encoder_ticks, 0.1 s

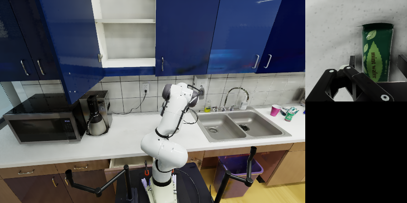R joints -38 38 17 -113 -21 147 18, 568 -211 201, 0 0 -100, 44 90 0, 69. Camera -518 126 1120, 87 -12 -47, -14 -99 0
1611,2481,2247,764,1811,3725,2250,69

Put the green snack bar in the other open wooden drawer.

1611,2481,2247,765,1811,3725,2250,66
